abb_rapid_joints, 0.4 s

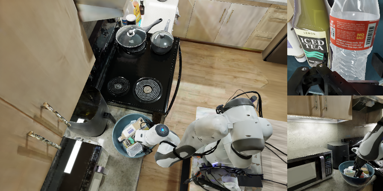R joints 21 2 -9 -151 27 175 -62, 513 71 65, 36 10 -93, -71 68 -20, 72. Camera 425 314 1290, 9 -44 -89, -98 -19 -1
MoveAbsJ [20.7,2.2,-9.4,-150.5,27.1,174.5,-62.4], vmax, fine, tool0;
g_MoveTo 72.3;

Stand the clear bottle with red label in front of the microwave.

MoveAbsJ [20.6,3.4,-9.2,-149.6,26.7,174.5,-62.4], vmax, fine, tool0;
g_MoveTo 32.2;
